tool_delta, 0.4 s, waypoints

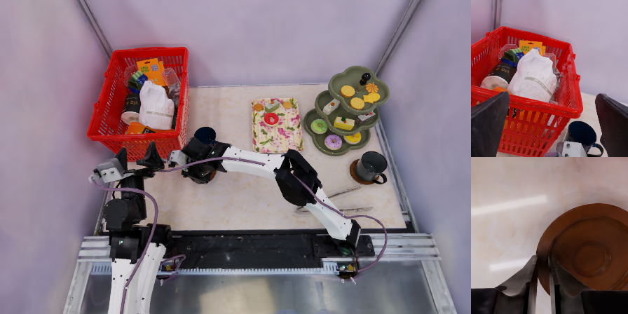R -177 898 408, -55 83 9, 17 1 99, 11. L -297 608 375, -15 -31 94, 97 -25 8, 86. Camera 954, -3 87 49, 100 4 0

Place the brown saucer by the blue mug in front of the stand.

R473498446491503512489 L500500500500500500500
